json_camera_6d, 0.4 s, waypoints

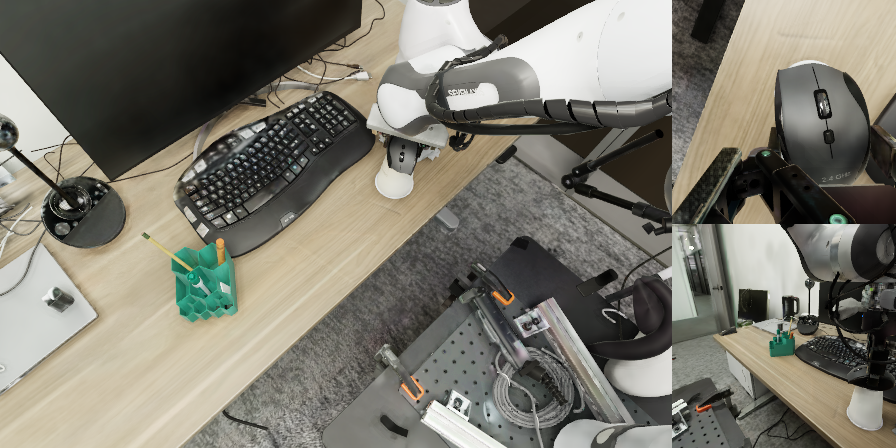R 138 -157 888, 0 46 89, -94 -29 15, 68. Camera 857, 1 -45 -89
{"arm": {"position": [0.138, -0.157, 0.888], "rotation": [-0.329, 0.839, -0.434, -0.944, -0.294, 0.148], "gripper": 0.068}}

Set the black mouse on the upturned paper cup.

{"arm": {"position": [0.137, -0.153, 0.899], "rotation": [-0.330, 0.841, -0.428, -0.944, -0.298, 0.143], "gripper": 0.027}}
